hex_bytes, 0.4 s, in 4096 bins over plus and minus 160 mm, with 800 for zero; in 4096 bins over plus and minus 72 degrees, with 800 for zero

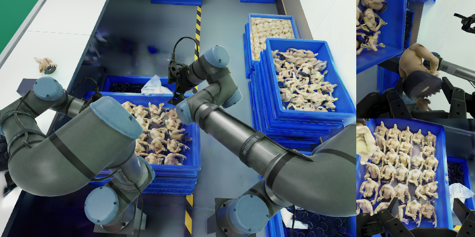R -34 741 547, -54 83 14, 0 -17 99, 87. L -205 757 390, 91 34 -23, 38 -91 18, 64. Camera 1600, 0 87 50, 100 0 0

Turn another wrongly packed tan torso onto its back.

9064F7A589599CB9F600E800800800800800800BBE
